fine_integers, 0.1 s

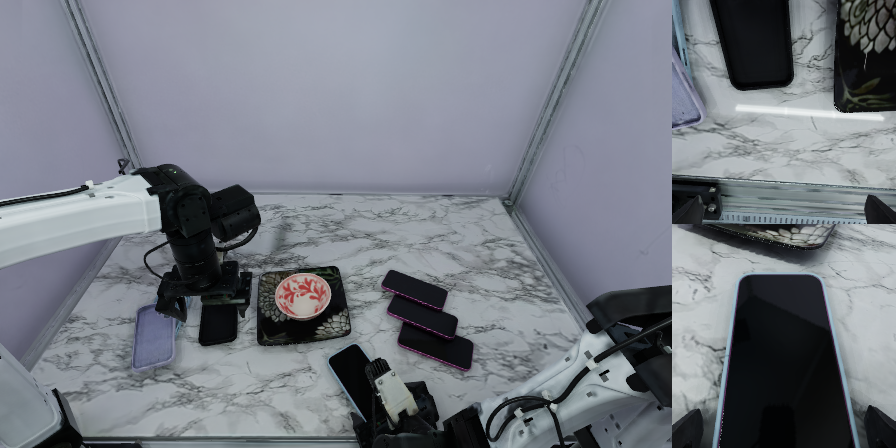R 98 -85 15, 72 39 -58, 50 -86 4, 94. L 191 200 149, -1 1 -100, 10 -99 -1, 94. Camera -175 0 652, 77 -1 -64, 0 -100 2
9800,-8480,1514,-25227,-7140,-13235,9389,19134,19958,14887,-31254,-1600,186,9426

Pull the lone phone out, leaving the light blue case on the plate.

9874,-8635,1499,-25332,-7197,-13259,9051,19127,19963,14885,-31273,-1598,161,9408
